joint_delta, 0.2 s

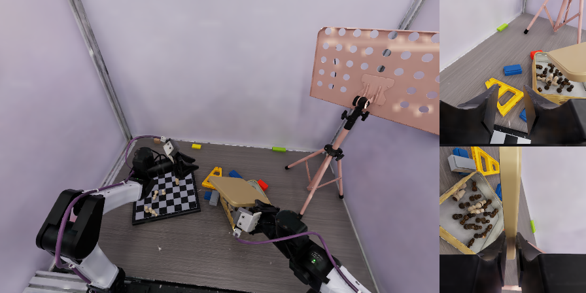R joints 42 47 32 -3 6 -57, 264 -127 212, 77 56 -31, 52 -26 81, 13. L joints -8 95 51 42 50 0, 421 114 211, 53 -85 -2, -85 -53 3, 36. Camera -89 -22 828, 71 5 -71, 9 -100 3

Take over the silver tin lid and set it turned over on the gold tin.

R519462462448571364487 L460474551334459561542
